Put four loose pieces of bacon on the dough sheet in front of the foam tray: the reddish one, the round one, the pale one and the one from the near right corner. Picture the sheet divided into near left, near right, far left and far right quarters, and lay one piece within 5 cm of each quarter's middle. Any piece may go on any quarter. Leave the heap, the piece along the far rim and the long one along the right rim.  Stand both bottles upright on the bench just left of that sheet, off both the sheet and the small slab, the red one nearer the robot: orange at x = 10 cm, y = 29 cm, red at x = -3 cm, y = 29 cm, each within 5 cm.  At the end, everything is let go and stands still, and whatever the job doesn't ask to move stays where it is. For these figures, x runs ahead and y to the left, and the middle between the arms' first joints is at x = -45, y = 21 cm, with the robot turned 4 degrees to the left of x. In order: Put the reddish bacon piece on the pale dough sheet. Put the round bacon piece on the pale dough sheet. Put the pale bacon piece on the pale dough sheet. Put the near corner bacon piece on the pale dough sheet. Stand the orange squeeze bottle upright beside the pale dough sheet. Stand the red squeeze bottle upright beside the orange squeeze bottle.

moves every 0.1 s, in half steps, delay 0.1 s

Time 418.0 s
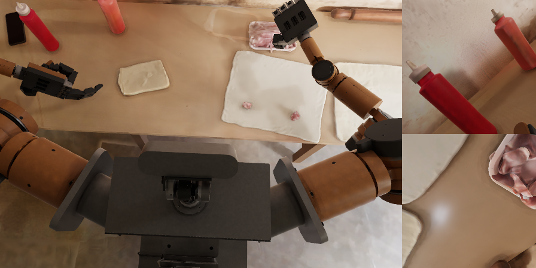C573 R592777456529594520481526406046e654741338 L373766403503536593600500497151e330749329

R527520529505502496500
R537524537507502492500
R526528524504500493500
R513530510
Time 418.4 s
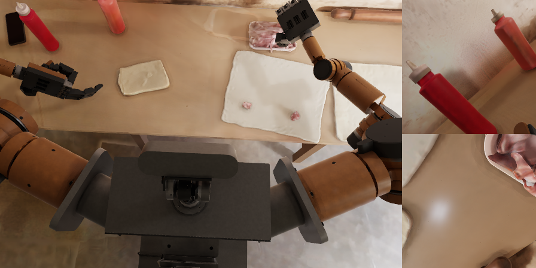C573 R598781461531592523480530407046e654738341 L373766403503536593600500497151e330749329

R505526503
R502520501
R496514503501500498488
R493508505501500498488
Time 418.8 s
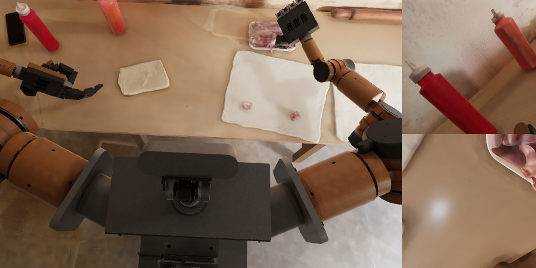C573 R599786462533592523481531407040e653737342 L373766403503536593600500497151e330749329

R493506505497500501493
R493508505492500502493
R493508505487500502485
R494506506486500504487
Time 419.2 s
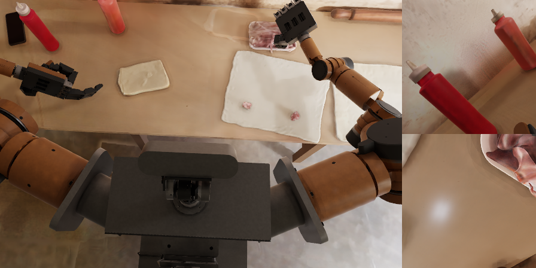C573 R598788464533593519480527406020e652737344 L373766403503536593600500497151e330749329

R496504503492500502500
hold
R500488500
R500474500
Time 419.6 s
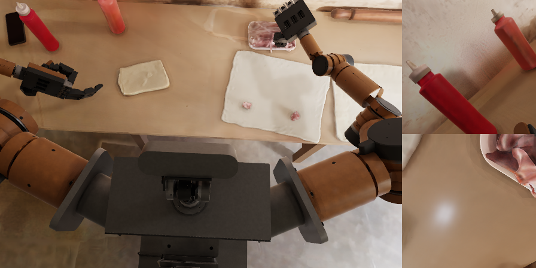C573 R597788464532594515480522404013e651736345 L373766403503536593600500497151e330749329

R499462493
R499456486
R499468481
R499480477
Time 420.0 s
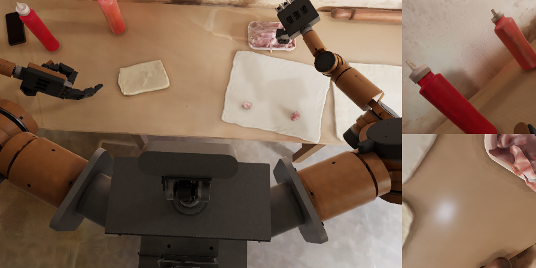C573 R598780462532593515480522404013e652738342 L373766403503536593600500497151e330749329

R499492486
R499500497
hold
hold
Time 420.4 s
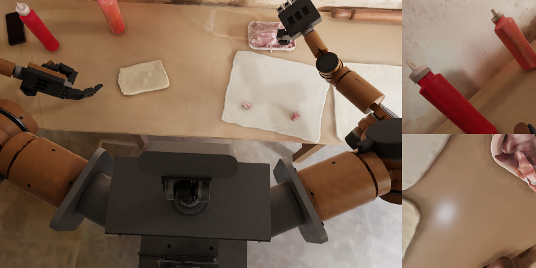C573 R597778460531594515480522404013e654739340 L373766403503536593600500497151e330749329

hold
R489500487
R477500476
R455502454500496500500
R438500438499494502500
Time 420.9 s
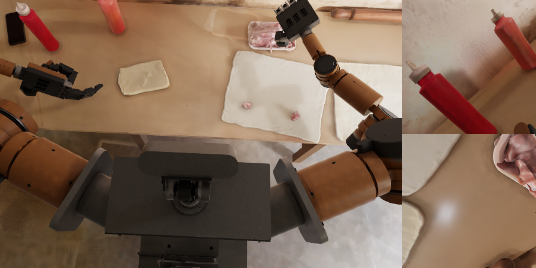C573 R594778456532594515481522404013e654740339 L373766403503536593600500497151e330749329

R428502428499494502500
R422500422500494500500
R420502418499494502500
R418502417499494502500
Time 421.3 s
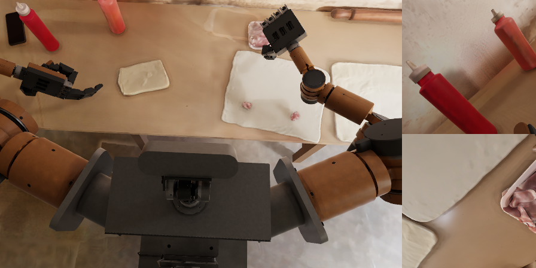C573 R579778441531594517484522404013e652744335 L373766403503536593600500497151e330749329

R422504422499494502500
R427506425499494502500
R444522444
R459536459
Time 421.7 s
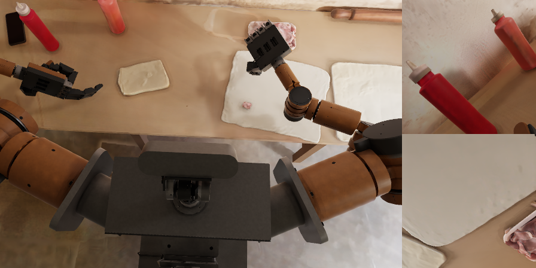C573 R564779425530594518488522403013e646749331 L373766403503536593600500497151e330749329

R477542476
R490542490
R496532495
R497522496
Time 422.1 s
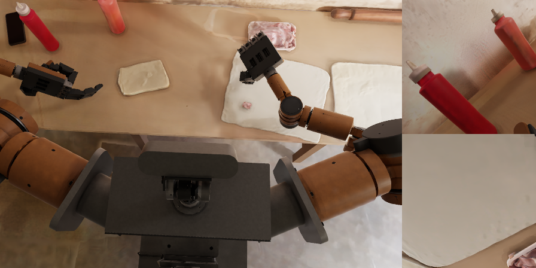C573 R559787421530594518488522403013e642751328 L373766403503536593600500497151e330749329

R501508494500498500520
R503496490500498500520
R506492490500500500519
R504490489500500500512
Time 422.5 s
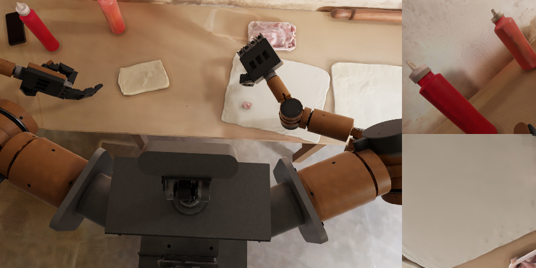C573 R559788419530594518489522403038e643751327 L373766403503536593600500497151e330749329

R501494494
hold
hold
hold
